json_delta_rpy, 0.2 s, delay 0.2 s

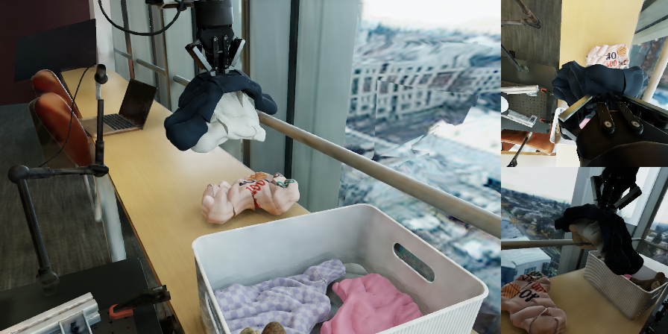R 538 348 387, 6 6 -100, 96 27 7, 12. Camera 295 -420 527, 35 85 -39, 92 -38 0

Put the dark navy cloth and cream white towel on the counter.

{"arm": {"position": {"x": -3.2, "y": 29.3, "z": -0.7}, "rotation": {"roll": 0.4, "pitch": -0.2, "yaw": -0.3}, "grip": 0.00}}
